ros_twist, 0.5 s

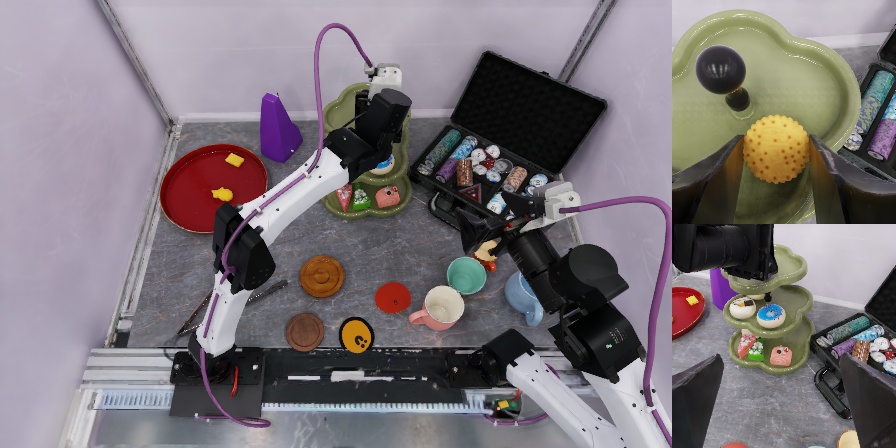R 200 -214 378, 93 37 4, 37 -93 -4, 87. L 476 -55 285, 93 -9 -35, -9 -100 1, 45. Camera -163 5 954, 49 4 -87, 2 -100 -3

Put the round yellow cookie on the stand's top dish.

right_twist: {linear: {x: 0.000, y: 0.000, z: 0.000}, angular: {x: 0.00, y: 0.00, z: 0.00}}
right_gripper: {position: 0.087}
left_twist: {linear: {x: 0.001, y: 0.000, z: -0.002}, angular: {x: 0.00, y: 0.00, z: 0.00}}
left_gripper: {position: 0.032}
